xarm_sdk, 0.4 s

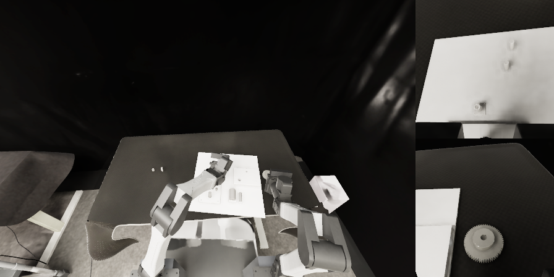R 385 -316 38, 87 -15 -47, -17 -99 0, 38. L 445 -8 41, 73 5 -68, -10 -98 -18, 10. Camera -58 20 865, 70 0 -72, -2 -100 -2
right.set_servo_cartesian([384.5, -315.7, 38.0, 179.6, -61.8, -9.4])
right.set_gripper_position(435)
left.set_servo_cartesian([445.3, -7.6, 41.0, -165.1, -45.3, -16.6])
left.set_gripper_position(113)

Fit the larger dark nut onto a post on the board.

right.set_servo_cartesian([381.5, -315.2, 23.5, 179.7, -59.9, -9.5])
right.set_gripper_position(429)
left.set_servo_cartesian([446.3, -14.4, 34.9, -165.8, -44.0, -16.6])
left.set_gripper_position(0)
